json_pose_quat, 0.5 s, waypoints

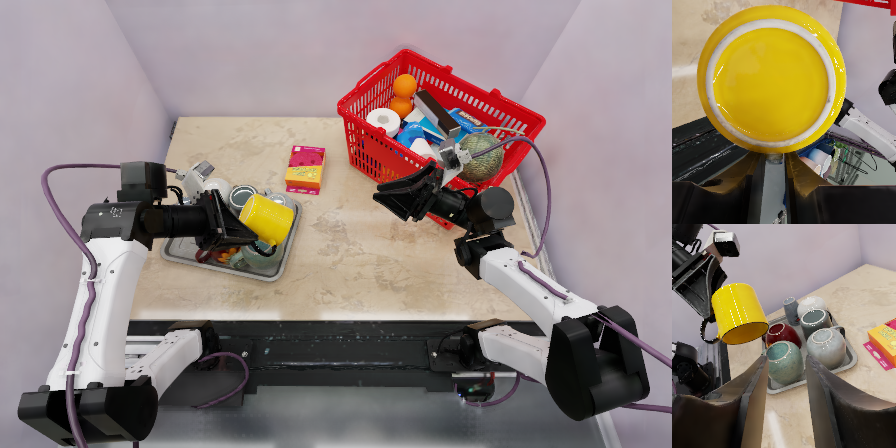R 270 -83 302, 39 90 17, 88 -31 -36, 31. L 187 179 266, 35 -73 -59, 5 -61 79, 14. Camera -108 11 855, 48 0 -88, 0 -100 0
{"right": {"position": [0.270, -0.083, 0.302], "rotation": [0.532, -0.593, -0.248, -0.551], "gripper": 0.031}, "left": {"position": [0.187, 0.179, 0.266], "rotation": [0.428, 0.885, 0.103, 0.149], "gripper": 0.014}}

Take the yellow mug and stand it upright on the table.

{"right": {"position": [0.256, -0.059, 0.277], "rotation": [0.564, -0.565, -0.309, -0.518], "gripper": 0.030}, "left": {"position": [0.195, 0.117, 0.307], "rotation": [0.584, 0.788, 0.188, 0.056], "gripper": 0.000}}
